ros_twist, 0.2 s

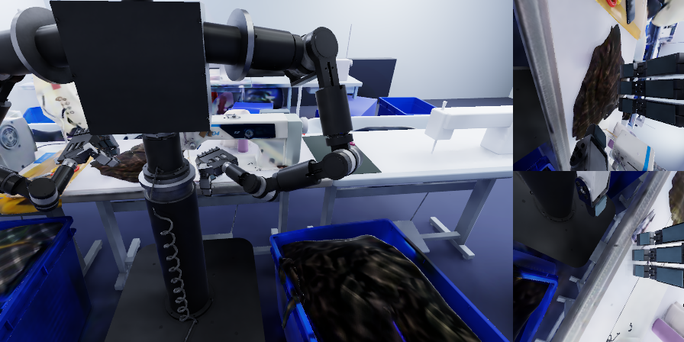R 143 -102 13, -2 -5 -100, -99 16 1, 86, tips -110 -52 139, -140 -148 129, -113 -168 136, -88 -186 128. L 232 264 120, 31 -43 -85, 90 42 11, 48, tips -110 61 134, -113 118 134, -87 136 133, -66 157 126. Camera -812 -185 621, 87 -10 -49, -11 -99 0

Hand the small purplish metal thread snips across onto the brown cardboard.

right_twist: {linear: {x: -0.002, y: -0.004, z: 0.000}, angular: {x: 0.00, y: 0.00, z: 0.00}}
right_gripper: {position: 0.085}
right_thumb: {thumb_x: 0.000, thumb_y: 0.000, thumb_z: 0.000}
right_index: {index_x: 0.000, index_y: 0.000, index_z: 0.000}
right_middle: {middle_x: 0.000, middle_y: 0.000, middle_z: 0.000}
right_ring: {ring_x: 0.000, ring_y: 0.000, ring_z: 0.000}
left_twist: {linear: {x: 0.000, y: 0.000, z: 0.000}, angular: {x: 0.00, y: 0.00, z: 0.00}}
left_gripper: {position: 0.047}
left_thumb: {thumb_x: 0.000, thumb_y: 0.000, thumb_z: 0.000}
left_index: {index_x: 0.000, index_y: 0.000, index_z: 0.000}
left_middle: {middle_x: 0.000, middle_y: 0.000, middle_z: 0.000}
left_ring: {ring_x: 0.000, ring_y: 0.000, ring_z: 0.000}
